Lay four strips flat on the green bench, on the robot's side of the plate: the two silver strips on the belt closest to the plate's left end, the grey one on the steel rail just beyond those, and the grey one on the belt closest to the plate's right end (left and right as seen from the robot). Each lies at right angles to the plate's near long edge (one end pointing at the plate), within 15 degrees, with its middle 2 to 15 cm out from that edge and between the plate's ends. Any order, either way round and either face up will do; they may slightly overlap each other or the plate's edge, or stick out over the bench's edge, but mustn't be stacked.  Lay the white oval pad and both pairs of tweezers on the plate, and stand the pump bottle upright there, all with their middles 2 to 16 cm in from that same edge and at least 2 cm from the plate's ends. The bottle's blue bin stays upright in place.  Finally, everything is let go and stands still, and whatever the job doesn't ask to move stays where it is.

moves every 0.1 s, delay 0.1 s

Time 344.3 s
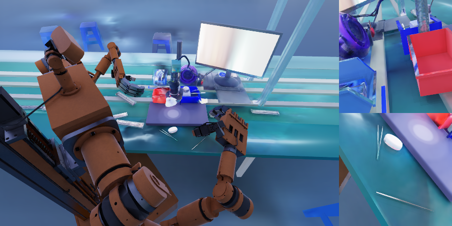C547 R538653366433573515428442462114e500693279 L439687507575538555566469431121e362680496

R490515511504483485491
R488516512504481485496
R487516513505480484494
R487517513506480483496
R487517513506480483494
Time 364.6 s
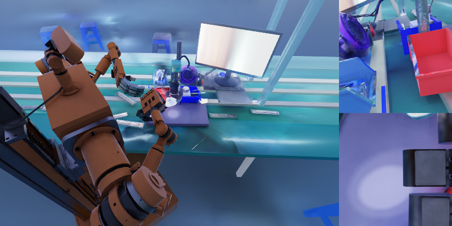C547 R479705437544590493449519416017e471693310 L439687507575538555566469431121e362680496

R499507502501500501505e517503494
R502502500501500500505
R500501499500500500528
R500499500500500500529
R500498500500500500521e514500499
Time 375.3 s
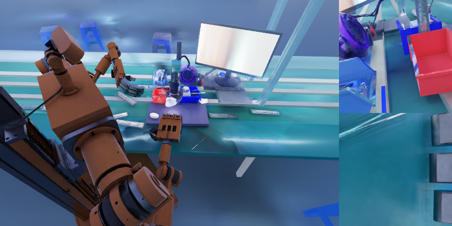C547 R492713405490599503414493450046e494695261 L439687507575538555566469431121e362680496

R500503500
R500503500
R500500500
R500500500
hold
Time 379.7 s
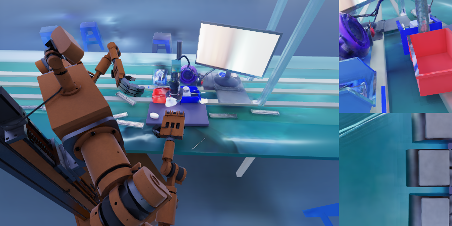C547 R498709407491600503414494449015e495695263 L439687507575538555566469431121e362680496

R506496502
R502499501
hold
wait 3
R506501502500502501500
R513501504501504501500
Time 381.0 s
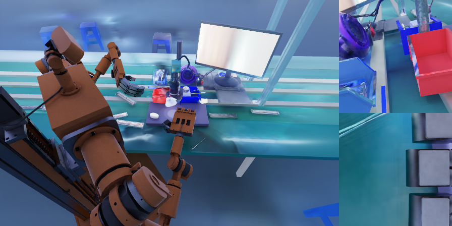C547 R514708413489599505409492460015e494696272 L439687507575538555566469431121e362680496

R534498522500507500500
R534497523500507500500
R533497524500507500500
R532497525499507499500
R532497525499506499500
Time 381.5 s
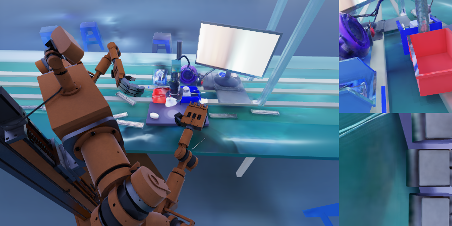C547 R532708425490599505404492472015e493696287 L439687507575538555566469431121e362680496

R531497525500505500500e511492531
R533497525499506500500
R532496524498506500500
R528497524498504500500e512487531
R524498521498503500500e513487526
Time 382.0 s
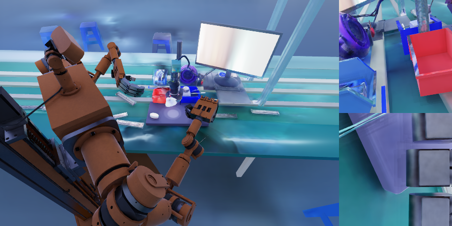C547 R549707437491600503402491483015e495692304 L439687507575538555566469431121e362680496

R523498517497504499500
R516500513498503500500
R511503510e509492511
R506506505
R502507502
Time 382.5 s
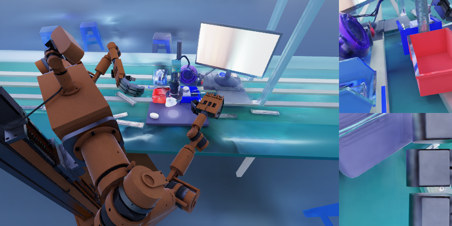C547 R558708444491600500401491487015e500687314 L439687507575538555566469431121e362680496

R501504500499501500506
R501499500499501500506
R499495501500500500513
R499493500500500500514
R500496500
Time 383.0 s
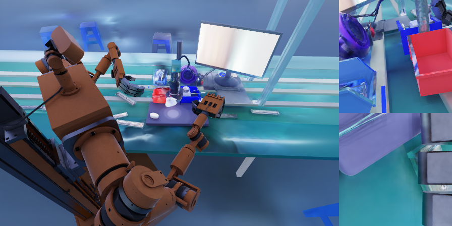C547 R558708444491600499401491488034e500687315 L439687507575538555566469431121e362680496

Re504500498
Re505500497
R502501499
R502500499
hold
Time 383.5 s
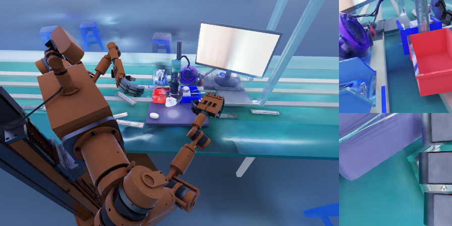C547 R558708444491600499401491488032e499687315 L439687507575538555566469431121e362680496

hold
hold
hold
hold
hold
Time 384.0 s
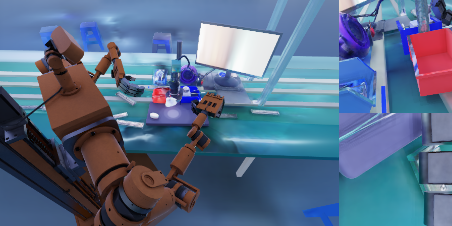C547 R558708444491600499401491488032e499687314 L439687507575538555566469431121e362680496

R499494497501499499510
R498487494502499499510
R495488480504498496518
R491493467506496494518
R488499455506494493527
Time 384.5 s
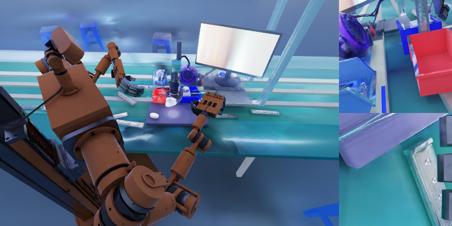C547 R557703439495600504401496485057e501689306 L439687507575538555566469431121e362680496

R486500449505492493521
R484502446503491493528
R484504446502490492521
R485505450501490493513
R487505453499489494505e524477444
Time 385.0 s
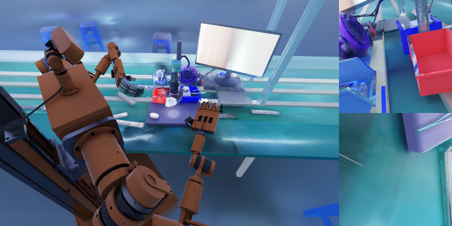C547 R547703411507599512406511468108e516687269 L439687507575538555566469431121e362680496

R489504461499489494500
R495506466498490492500
R496509480498493497500
R500511491499496498500
R500506497
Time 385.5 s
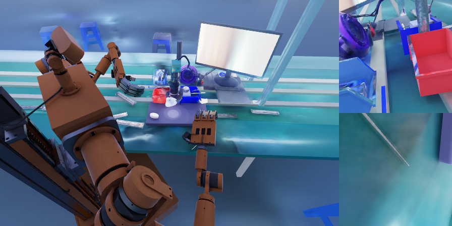C547 R542706398511599512413516454108e525677252 L439687507575538555566469431121e362680496

R500502499
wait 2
R500501500
R501502500
R501502500
R501502500
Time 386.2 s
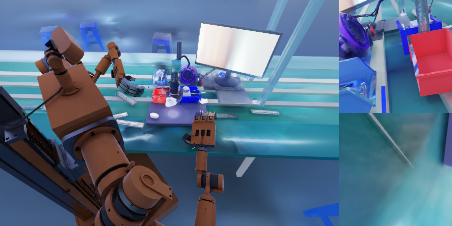C547 R543707397512599512413516453108e526676252 L439687507575538555566469431121e362680496

R500502500
R500503500
R501503500500499500500
R500502500
R501502500e493505500
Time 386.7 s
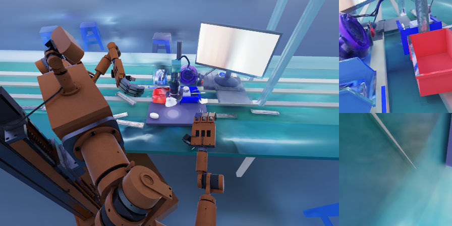C547 R543708397511599512413516453108e526676252 L439687507575538555566469431121e362680496

R500503500e492507500
R501504500
R500503500
hold
R500502500
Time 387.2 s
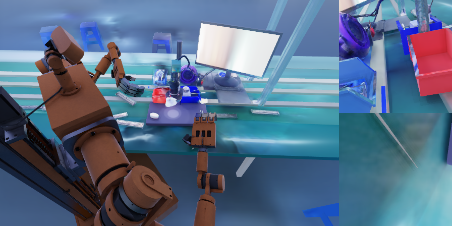C547 R543709397512599512413516453108e525678252 L439687507575538555566469431121e362680496

R500502500
R500503500
R500503500
R500502500
R499502500e494505500
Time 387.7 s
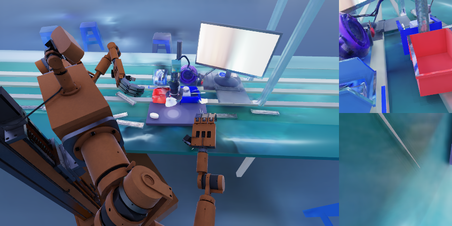C547 R543710397512599513413516453108e524678253 L439687507575538555566469431121e362680496

R500503500e493505500
R500504500
R500500500
R500500500
R500500500
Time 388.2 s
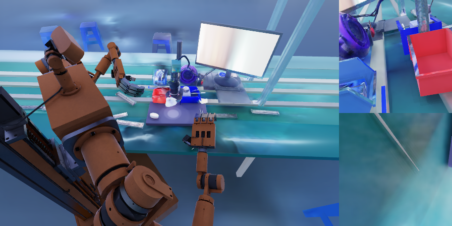C547 R543710398511598513414516452108e523679253 L439687507575538555566469431121e362680496

hold
R503500496500498500500
R506500493500497500500
R507501494
R505501495499493499500
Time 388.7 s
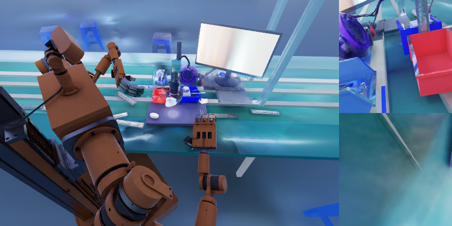C547 R544710396510599513415516450108e525677252 L439687507575538555566469431121e362680496

R505500494499487499500
R507500495500492498500e509492501
R506500496500492499500e503498504
R504503495500488499500
R505502497500491498500
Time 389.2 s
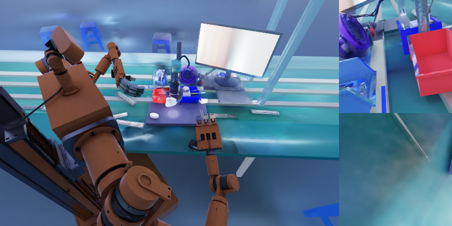C547 R545710393507599515425515436108e532672253 L439687507575538555566469431121e362680496

R505501498500492499500
R505501497500490499500e504501512
R505500497500490499500e501504514
R504502497500491499500
R504501499500492499500
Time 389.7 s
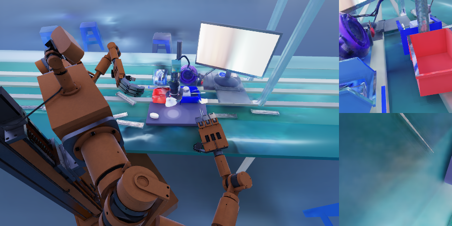C547 R548710392505599516437516424108e536670258 L439687507575538555566469431121e362680496

R504501499500492499500
R504501499500493499500e498506516
R503500499500496499500e493510511
R502502499500496499500
R501502499500495500500
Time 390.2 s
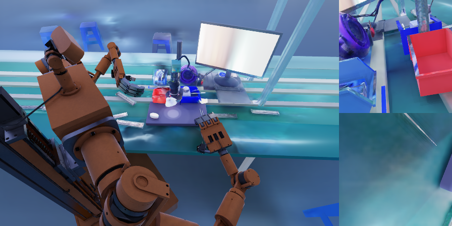C547 R550710391504598517446517417108e537671266 L439687507575538555566469431121e362680496

R502502499500494500500
R503502499500494499500e497505518
R503501499500494499500e496507519
R501503499499496499500
R502501500500496500500
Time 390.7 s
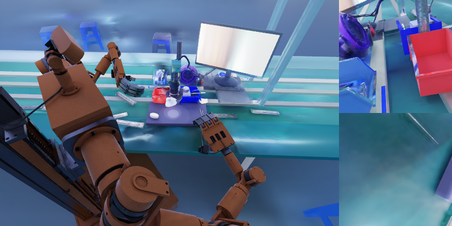C547 R550710391502598518455517412108e537672274 L439687507575538555566469431121e362680496

R503500500500495500500
R503500500500494499500
R503501499500494499500e501498525
R503501499500494500500e500498527
R501501500500496500500
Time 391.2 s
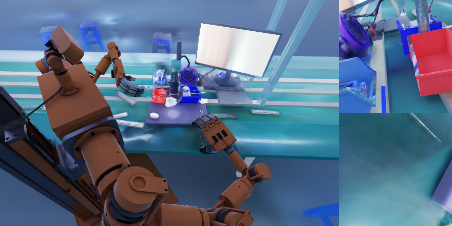C547 R551710390500598518464517408108e539670283 L439687507575538555566469431121e362680496

hold
hold
hold
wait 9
R498493500
R495485500
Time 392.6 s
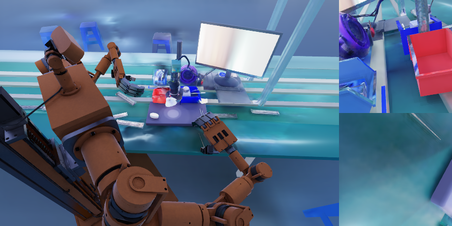C547 R552710390500598518466517407108e539670285 L439687507575538555566469431121e362680496

R496484501500503501500
R497485502500506501500
R500490506499512502500
R502494509498517503500e482516469
R503496511498521504500e478517469
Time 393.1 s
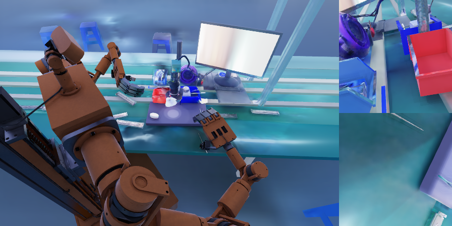C547 R550703393501599516451515414108e535673273 L439687507575538555566469431121e362680496

R504497513498522504500
R504498515498523504500
R504498516498523504500
R504498516499524505500
R505498517500525505500
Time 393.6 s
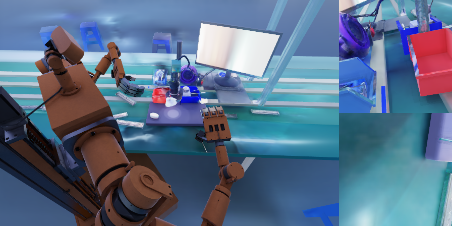C547 R553701401500599513422508438108e526680263 L439687507575538555566469431121e362680496

R504498517500525505500
R503498517501525505500
R503497517501525505500
R502498517501525506500
R502497516501522505500
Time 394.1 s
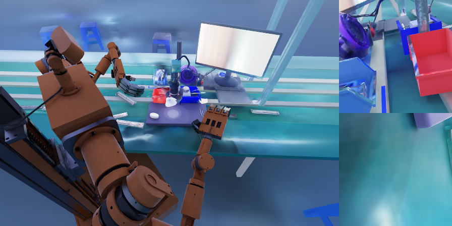C547 R556700409498599514402501480108e513689269 L439687507575538555566469431121e362680496

R501497514501520505500
R500497510501515504500
R499498508501511503500e486503523
R500499504500506502500e499500511
R502499500
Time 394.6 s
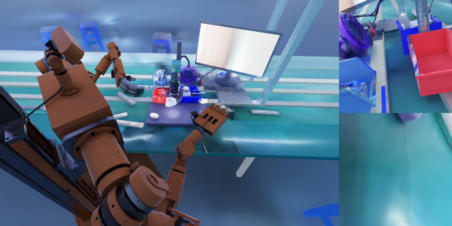C547 R557699414497599516401495509108e498695285 L439687507575538555566469431121e362680496

hold
hold
hold
R500506500501498501500
R500513500501496501500
R499519500500497500500
